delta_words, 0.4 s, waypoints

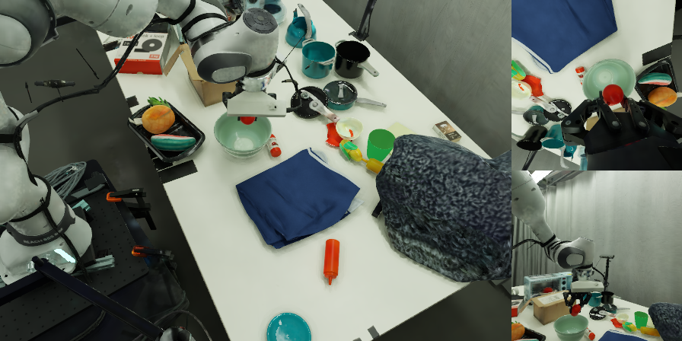R -22 775 741, -9 98 19, -100 -8 -4, 41. Camera 929, 0 81 58, 100 0 0

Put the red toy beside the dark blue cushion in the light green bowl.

R left 12 down 52 away 28 tipaway 7 ccw 3 tipright 2 close 39
